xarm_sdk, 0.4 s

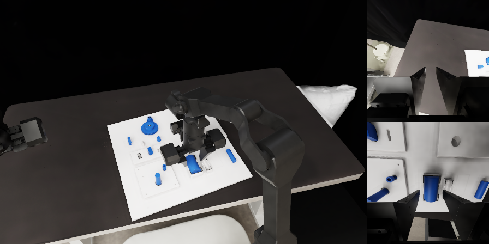R 324 -140 48, -1 -1 -100, 16 -99 0, 49. L 370 318 201, 58 12 -81, 21 -98 1, 22. Camera -122 -4 708, 67 -16 -72, -23 -97 0
right.set_servo_cartesian([324.2, -139.6, 47.6, 179.7, 0.6, 9.2])
right.set_gripper_position(486)
left.set_servo_cartesian([370.3, 318.3, 201.0, 179.5, -36.1, 12.7])
left.set_gripper_position(215)

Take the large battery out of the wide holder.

right.set_servo_cartesian([326.1, -139.0, 58.2, 179.8, 0.4, 9.2])
right.set_gripper_position(482)
left.set_servo_cartesian([370.4, 318.5, 200.9, 179.6, -36.1, 12.7])
left.set_gripper_position(217)
